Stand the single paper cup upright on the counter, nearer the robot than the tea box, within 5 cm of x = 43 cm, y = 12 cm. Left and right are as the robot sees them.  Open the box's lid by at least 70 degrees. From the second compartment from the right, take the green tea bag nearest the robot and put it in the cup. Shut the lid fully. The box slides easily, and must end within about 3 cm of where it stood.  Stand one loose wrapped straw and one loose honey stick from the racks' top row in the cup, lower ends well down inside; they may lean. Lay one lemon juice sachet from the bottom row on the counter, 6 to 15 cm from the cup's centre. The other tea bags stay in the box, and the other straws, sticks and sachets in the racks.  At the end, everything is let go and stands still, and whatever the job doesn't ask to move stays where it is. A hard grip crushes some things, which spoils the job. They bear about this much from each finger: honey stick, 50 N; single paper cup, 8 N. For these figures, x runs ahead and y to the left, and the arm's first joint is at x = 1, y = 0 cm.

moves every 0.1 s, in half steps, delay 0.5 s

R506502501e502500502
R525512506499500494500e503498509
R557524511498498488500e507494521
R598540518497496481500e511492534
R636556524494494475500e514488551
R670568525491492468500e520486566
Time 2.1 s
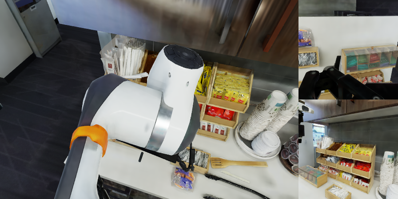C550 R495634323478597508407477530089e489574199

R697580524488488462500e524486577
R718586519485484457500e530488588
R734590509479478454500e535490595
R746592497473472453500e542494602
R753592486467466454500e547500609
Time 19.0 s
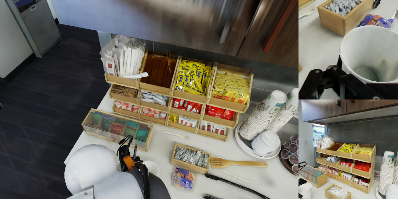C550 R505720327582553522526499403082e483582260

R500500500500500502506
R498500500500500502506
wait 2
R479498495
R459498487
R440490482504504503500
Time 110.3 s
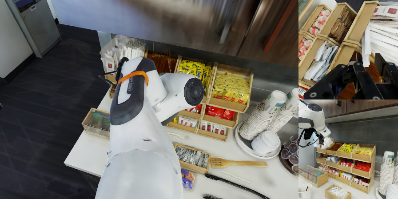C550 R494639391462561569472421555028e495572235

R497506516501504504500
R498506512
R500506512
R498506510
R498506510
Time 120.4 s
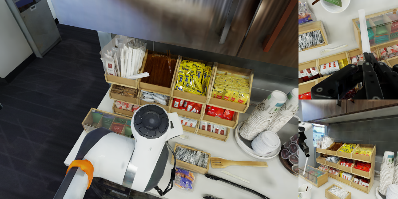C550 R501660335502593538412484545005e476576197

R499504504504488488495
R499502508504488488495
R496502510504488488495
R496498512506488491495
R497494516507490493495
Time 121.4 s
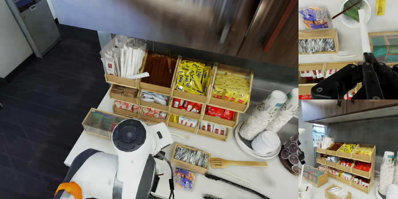C550 R501669327512594532407500537005e472578193

R496492512
R495494507
R495496505
R493498503
R493498503
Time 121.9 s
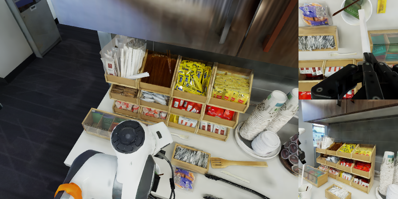C550 R502667329513593534406501535005e472578193

R493500503
R494500501
R496500501
hold
hold
hold
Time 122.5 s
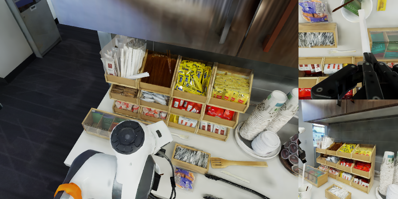C550 R502667330513593535406501534005e472578193

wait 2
R498524500
R496546501
R498570502
R500588502
R502596502
R504592501
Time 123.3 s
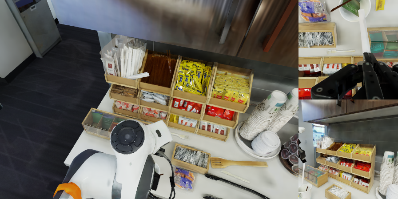C550 R501667330513593535406500534005e472578194

R504572501
R506560501
R508548503
R510542502
R510536500
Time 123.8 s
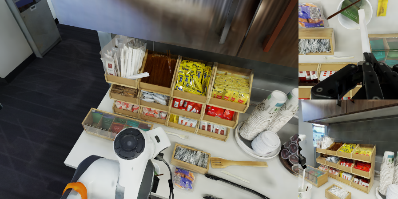C550 R500680330512593535405500532005e475575200

R510530500
R510526500
R510524500
R511522498
R512524498
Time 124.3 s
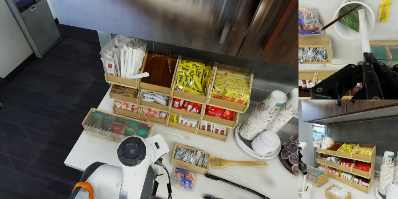C550 R500689331510593534405499532005e477573208

R512520498
R511514498
R511510498
R509504497
R509504497
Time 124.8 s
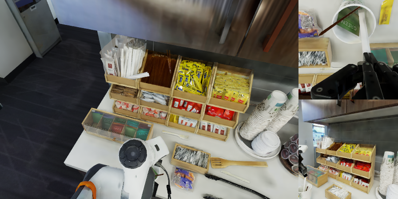C550 R500693331510593534406498533005e478572211

R509502497
R509502495
R507502495
R505500497
hold
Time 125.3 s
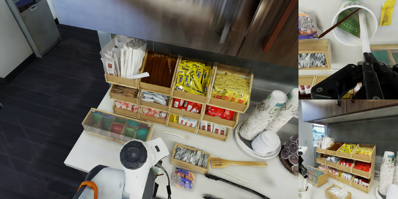C550 R500694331510593534406498533005e479572213

hold
hold
R500496500500500500520
R500496500500500500520
R500496498500500500519
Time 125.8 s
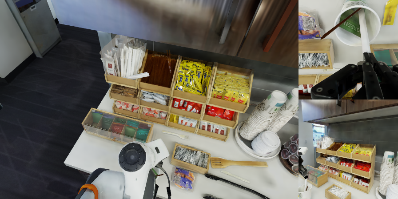C550 R501695331512593535406500534005e479572213

R500496498500500500510
R496472489
R493450479
R489424466496498501500
R487406457493498503500
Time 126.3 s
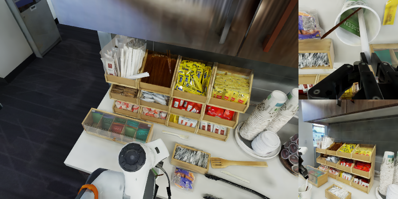C550 R501695331512593535406500534023e478572212

R488384449485498508500
R490370446476498512500
R493360444471496516500
R492358446469494517500
R492400464475494514500
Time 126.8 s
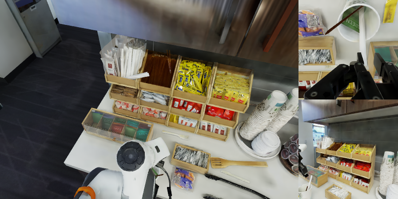C550 R502687328514593534406501535025e476574204

R491444480484492510500
R491482494489492506500
R492502497491492505500
R492504499493494505500
R492502501493494505500
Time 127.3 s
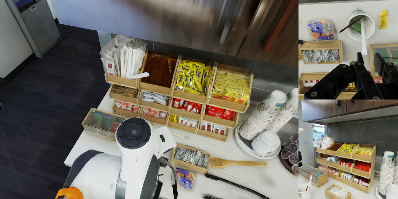C550 R502664318509597520407501537025e473579189

R493500503495494505500
R495498505497496506500
R497498506
R497500504
hold
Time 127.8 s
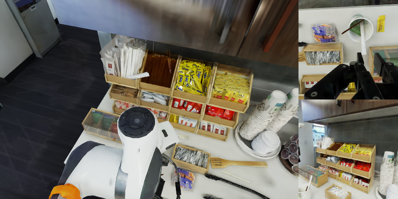C550 R502662317508598518407501536025e474580188

hold
hold
hold
hold
hold
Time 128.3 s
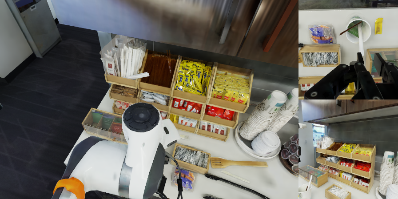C550 R501662318505599516406500534025e475579190

hold
hold
hold
hold
hold
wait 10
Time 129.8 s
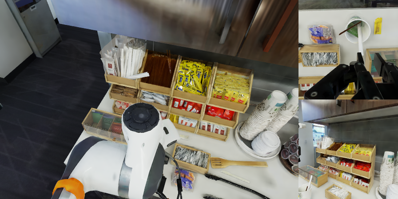C550 R501661317505599516406499534025e475579190

hold
hold
hold
hold
hold
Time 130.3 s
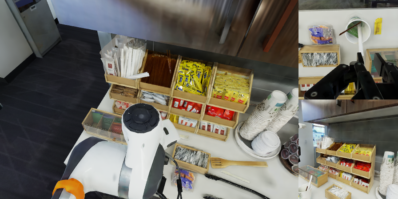C550 R501661317505599516406499534025e475579189

hold
hold
hold
hold
hold
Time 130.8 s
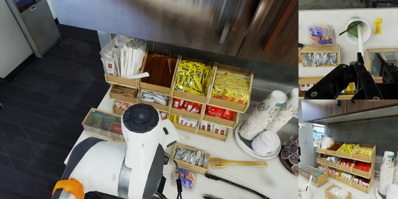C550 R501661317505599516406499534025e475579189

done
